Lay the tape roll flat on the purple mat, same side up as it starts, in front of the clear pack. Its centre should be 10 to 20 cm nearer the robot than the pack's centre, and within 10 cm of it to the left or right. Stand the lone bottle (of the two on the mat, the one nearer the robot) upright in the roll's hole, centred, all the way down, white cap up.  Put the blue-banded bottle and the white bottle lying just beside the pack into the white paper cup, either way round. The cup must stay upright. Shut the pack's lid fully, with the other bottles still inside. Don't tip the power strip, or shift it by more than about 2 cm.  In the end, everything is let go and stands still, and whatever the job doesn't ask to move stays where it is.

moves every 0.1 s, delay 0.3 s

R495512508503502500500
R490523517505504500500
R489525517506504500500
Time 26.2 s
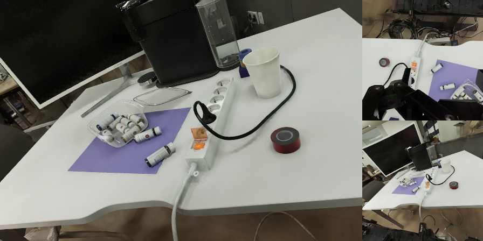C531 R442474349509595471402514516089e393411258

R486530520507505500490
R485533523508506500490
R483537526509507500493
R486529520507506500500
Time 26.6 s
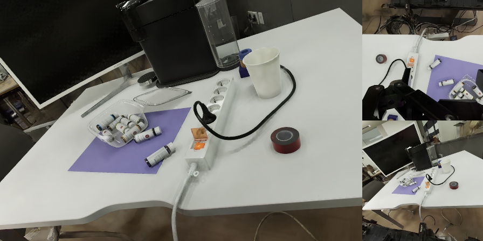C531 R440479353508596474403513518087e393411259

R486530520507506500495
R485531522509507500495
R483535526510508500500
R486528519508506500500
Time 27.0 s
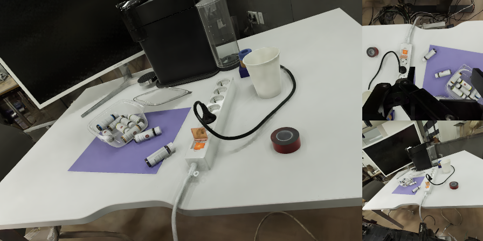C531 R436489359507598481403512523078e393410259

R486529520507506500494
R485530522508507500494
R483535526510508500500
R486528520507506500500
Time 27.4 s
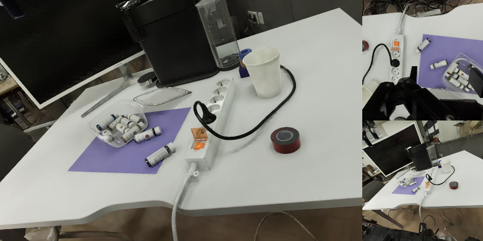C531 R432498366507599488405510529073e393410261

R486530520507506500495
R486531522508507500495
R484535526510508500500
R487528520507506501500
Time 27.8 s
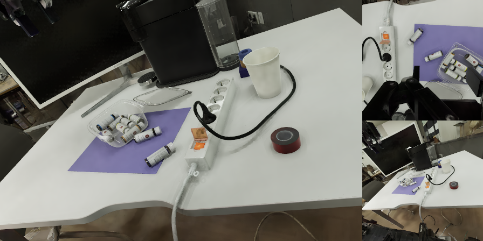C531 R428507372507600496406508534067e393410263

R486530520507506501494
R486530523508507501494
R484535526510507500500
R486528520507506500500
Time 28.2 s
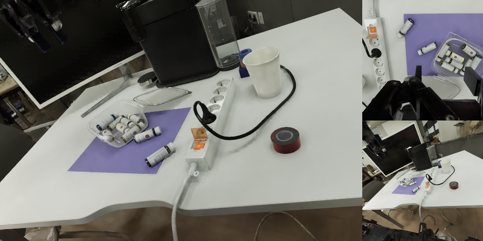C531 R425516379507600503408505539061e393410267

R486530520507506501495
R486531523508507501495
R485535527510507500500
R488529520507506500500
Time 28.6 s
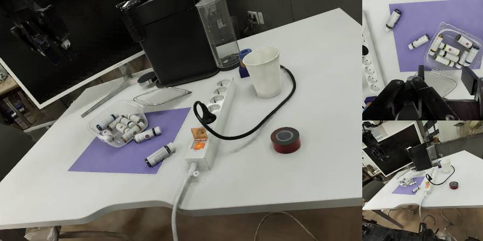C531 R420525385508599510410502544055e394410272

R488531521507506500494
R489531523507506500494
R487534527509507499500
R490528521507505499500
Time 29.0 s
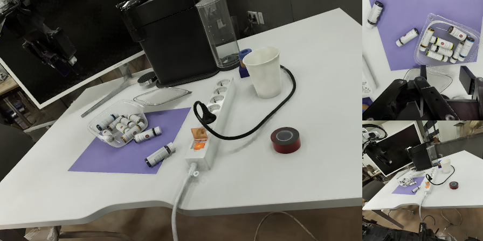C531 R416534391507598518413498549050e395411279

R488531521507505499495
R488532523508506500495
R486535527509506500500
R490529522507505500500
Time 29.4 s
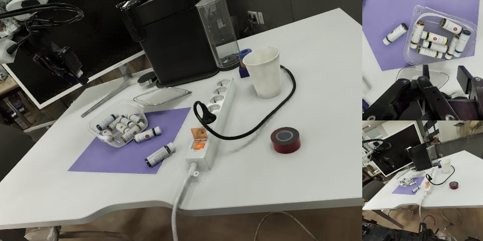C531 R412544398509596526416494553043e397414289

R490531525507505500494
R491529528507506500494
R491529529507506500500
R492528528507505500500
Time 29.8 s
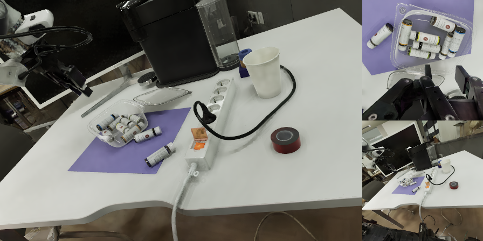C531 R408552403511594532418490556039e398417298

R495521523505503500500
R497517520504503499500
R498513519504503499500
R498510517504502499500
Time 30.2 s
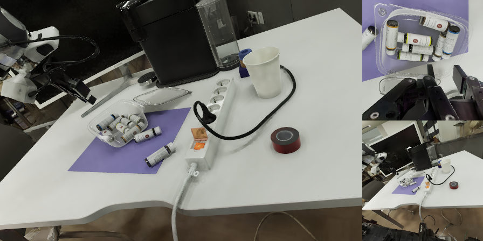C531 R404561408512592537421486560033e395422308

R498510516504502499500
R498509514504502499500
R499509513503502500500
R499508513503501500500
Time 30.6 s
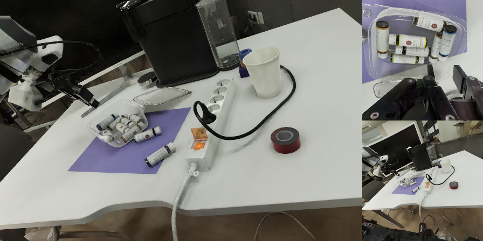C531 R403564411513591539422485561033e392425313

R499508513503501500500
R501505511503501499500
R501503509
R501501507
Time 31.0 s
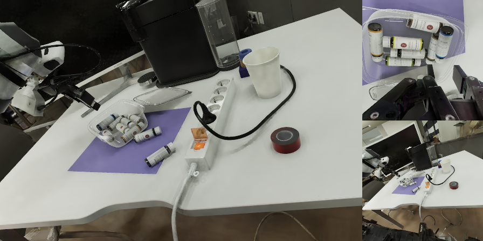C531 R402567413514590541423483562033e388428316

R501500507
R502499506
R502499505
R501500503
